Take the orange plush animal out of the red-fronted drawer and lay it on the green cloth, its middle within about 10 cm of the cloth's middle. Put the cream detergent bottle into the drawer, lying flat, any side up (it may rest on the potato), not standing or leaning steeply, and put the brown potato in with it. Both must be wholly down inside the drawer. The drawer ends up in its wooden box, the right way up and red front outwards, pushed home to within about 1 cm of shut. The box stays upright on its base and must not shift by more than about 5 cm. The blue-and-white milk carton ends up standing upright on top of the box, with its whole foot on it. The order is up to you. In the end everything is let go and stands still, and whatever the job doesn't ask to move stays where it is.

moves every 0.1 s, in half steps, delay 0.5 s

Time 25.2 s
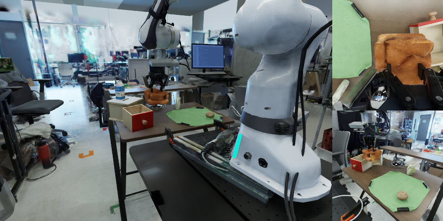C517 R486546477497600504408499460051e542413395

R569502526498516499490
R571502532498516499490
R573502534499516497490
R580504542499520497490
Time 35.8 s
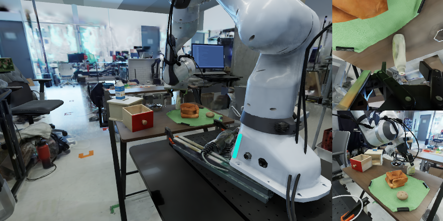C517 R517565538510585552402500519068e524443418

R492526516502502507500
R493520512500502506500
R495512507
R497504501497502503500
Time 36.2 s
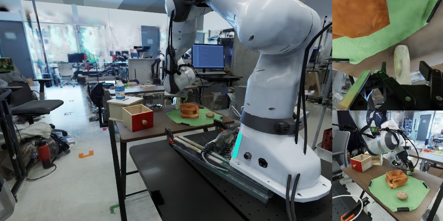C517 R517576539510585552402500519068e523451422

R498500499497502503460
R497500501497502503460
R497500501497502503460
R498500499497502503460
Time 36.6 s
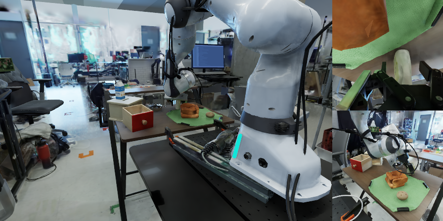C517 R517580541510585552402500518068e523455423

R498500499497502503460
R498500499497502503462
R498502499497502503471
R498502499497500503473
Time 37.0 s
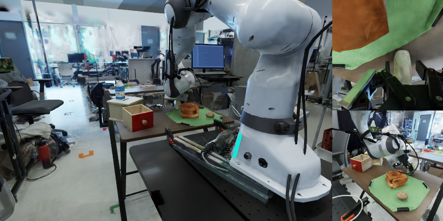C517 R517580541510585552402500518051e523455423

R501502498497498501474
R501502496496498499474
R502502494
R500502494
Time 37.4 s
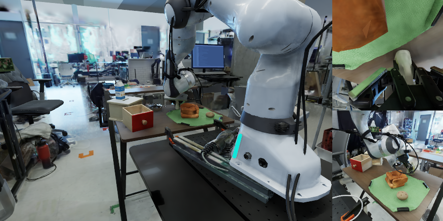C517 R517580541509585552402499519027e523455424

R500502494
R502502494
R508468473496502499490
R514432452492502499490
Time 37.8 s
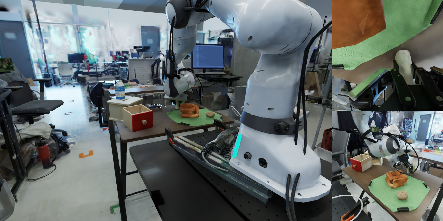C517 R517580542508585552402498519027e524455424

R503402441486502503490
R489378438483502511490
R464378443478504519490
R449388448475508527490
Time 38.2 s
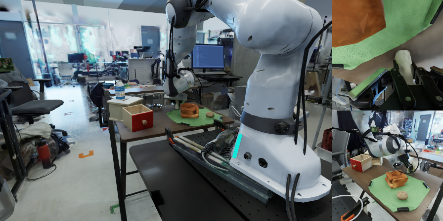C517 R517580541509586551402499519027e524454424

R446402439469512531490
R446414428466512532490
R450430419466512532490
R453444416467512530490
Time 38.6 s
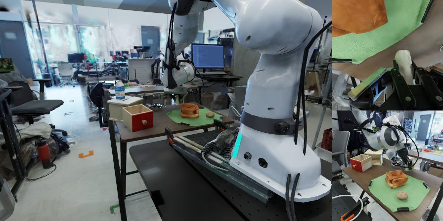C517 R516570536508589545402499520027e527445421

R469462430474512522490
R470472433474512522490
R467480430474514522490
R473484441478512519490
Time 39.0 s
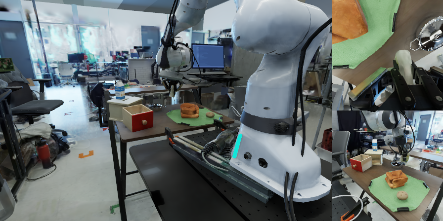C517 R506556528495596529404487526027e537432416

R472486438477514521490
R469488435474514522490
R475492441478514519490
R472496438476514519490
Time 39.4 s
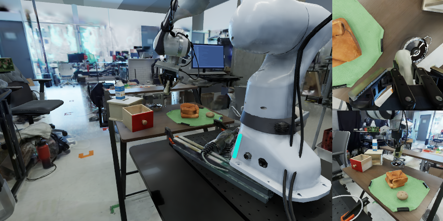C517 R497549517482598514408479533027e543426413

R469500435476516519490
R473502441476514517490
R472502438476514519490
R471502435473516520490
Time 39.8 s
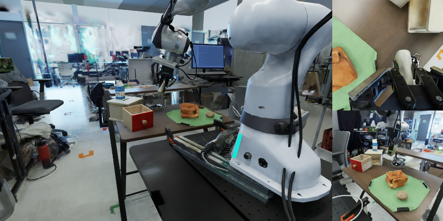C517 R489547507470596501412473540027e545424412

R477504442476516517490
R475506441475516516490
R473508436472516517490
R477508444475516516490
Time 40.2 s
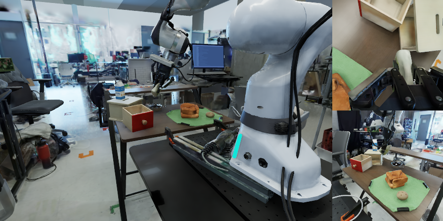C517 R481546497459591489417469547027e547423412

R475512443473516515490
R473514441472518517490
R477518448473516513490
R474524445473516515490
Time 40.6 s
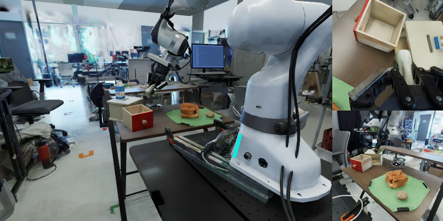C517 R473545487448583479423466554027e549423412

R474526449471516515490
R476530452473516513490
R490530470480514507490
R493532478483512504490
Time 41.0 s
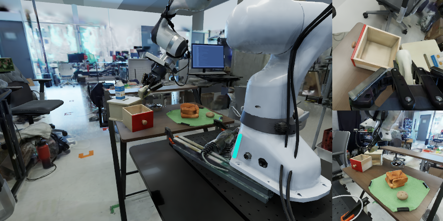C517 R465543476438573470430465562027e550423412

R496528481484512502490
R498528484484512502490
R501530485485512501490
R504532489485510499490
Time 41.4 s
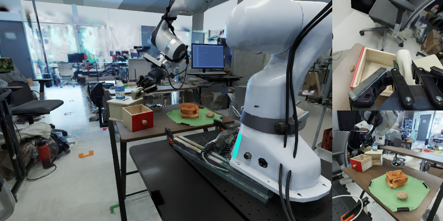C517 R458543467429561464436466569027e550424413

R507532492487510499490
R507530494488510498490
R508530495488510498490
R508532495488510498490
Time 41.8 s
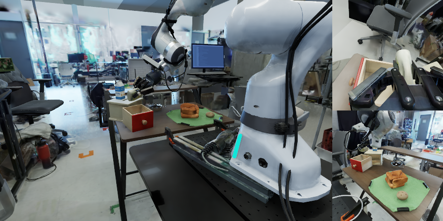C517 R454543462425555462439467572027e551425414

R511532498491510496490
R515532501493508495490
R518532505494508493490
R521530508495508492490
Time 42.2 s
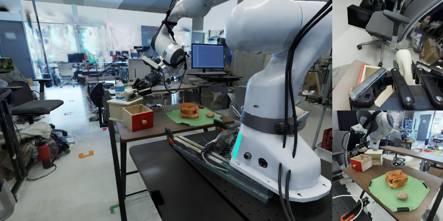C517 R452543459423550461441468574027e551426415

R521530508495508492490
R521532508495508492490
R518530509495506492490
R514524509497506492490
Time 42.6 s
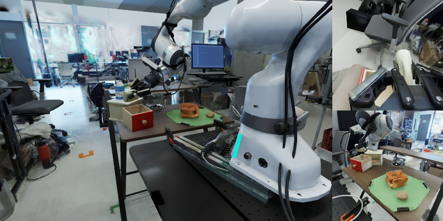C517 R451543458422548460443469576027e551426416

R508516507498504493490
R502508505500502494490
hold
hold
hold
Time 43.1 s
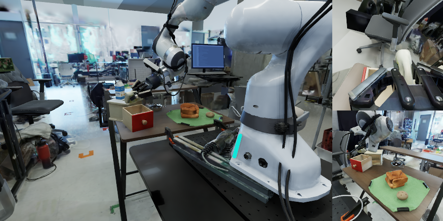C517 R453545458421547461444470577027e552427417

hold
hold
R501496503
R503494503
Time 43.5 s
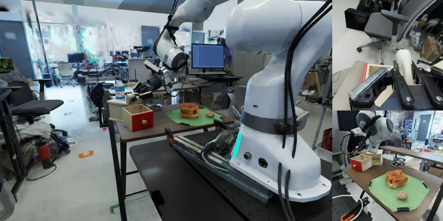C517 R453547459421549462445472579027e552428417

R502496501
hold
hold
hold
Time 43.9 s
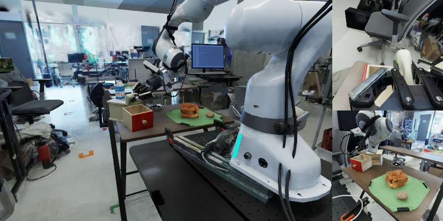C517 R453547458422549462444473578027e551428417

hold
R499514502
R499528508499498502490
R498540510
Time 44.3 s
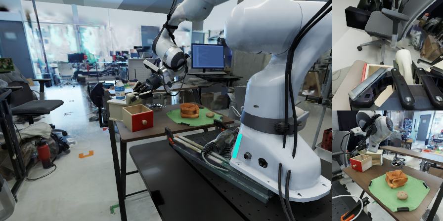C517 R453547459422550462444472578027e551427417

R495548513501500503490
R489554511
R484554509
R482554508506502502490
R479552509507502498490
R487550506512506490490
R492546503519508479490
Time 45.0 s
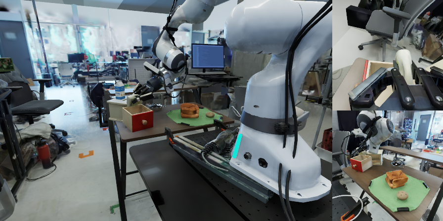C517 R454550459423551461443473578027e551429418

R501544503523512473490
R507542498523516468490
R513530494519514473490
R514520492515512478490
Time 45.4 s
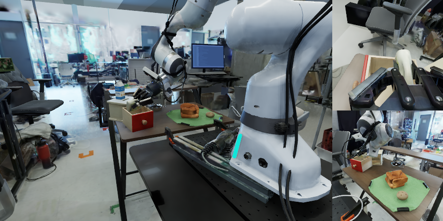C517 R453556459424553463443474578027e549432420

R515514493510508485490
R515512495506508490490
R513510494502504494490
R509508493
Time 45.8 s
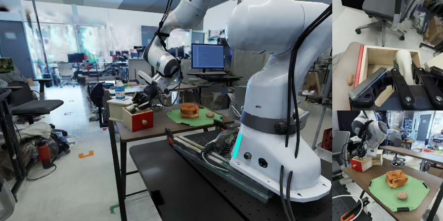C517 R452564461430566473443473578027e545432419

R507506492500502500514
R507504492500502500513
R507504492500502500513
R507504492500502500506
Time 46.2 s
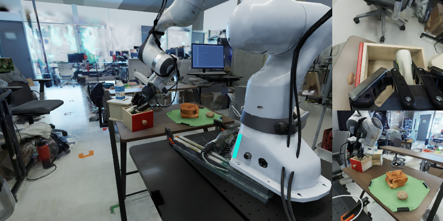C517 R453566461435573479443473578027e541430416

R505504491
R505504493
R504502495
R501500496
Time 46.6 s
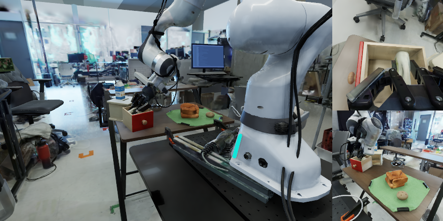C517 R453566461435573479443473578036e541430416

hold
hold
hold
R503500493487498495500
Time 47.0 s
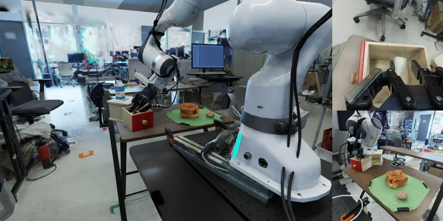C517 R453567461436574479444474579040e541430416

R506502483475498486500
R511504476464498478500
R513504477457500473500
R515504478454500469500
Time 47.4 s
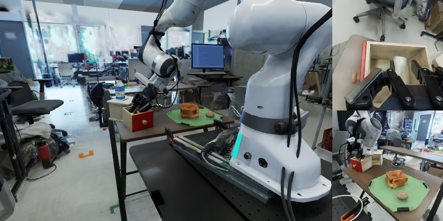C517 R454567460435574479444473579040e541429416

R517504479453500467500
R534482494463500473500
R550460510474500479500
R544436530485500488500
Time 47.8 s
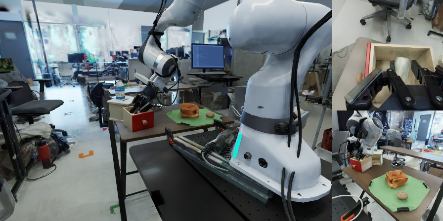C517 R455567458440575472442484580040e540429415

R534414541491502495500
R546422543499502491500
R567440538501502487500
R582462531502502484500
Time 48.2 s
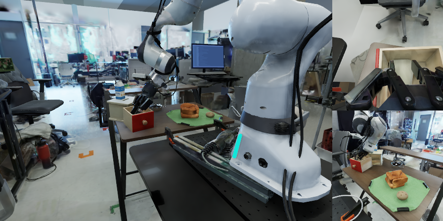C517 R458565454449575457441506581040e538429414

R596486524503504482508
R604504520503506480508
R609514518504506478506
R585514513503504480500
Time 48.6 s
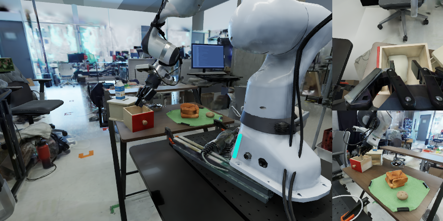C517 R463554460450576457443508582040e541425411

R585516518505506481500
R588516521506506479500
R600516525509506478500
R581514518505506481500
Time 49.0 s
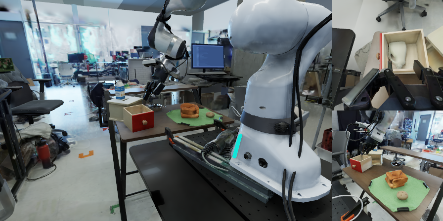C517 R474551466454580462445508583048e544421408

R583512519506506483508
R588514521507506481508
R600516525508506479506
R583512519505506481500
